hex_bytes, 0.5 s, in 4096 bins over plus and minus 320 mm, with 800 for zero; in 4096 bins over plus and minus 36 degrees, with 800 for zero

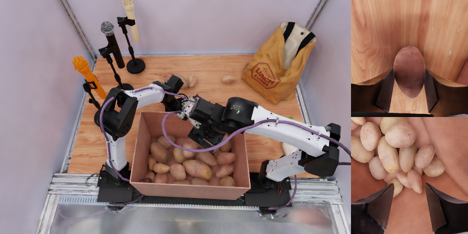R 87 727 295, -27 94 20, 55 -2 84, 61. L -48 928 507, 37 93 2, 4 0 -100, 50. Camera 947, -5 88 48, 100 5 0

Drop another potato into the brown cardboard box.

89091D62D7A397B7005818267D876F80F7FE804E7A
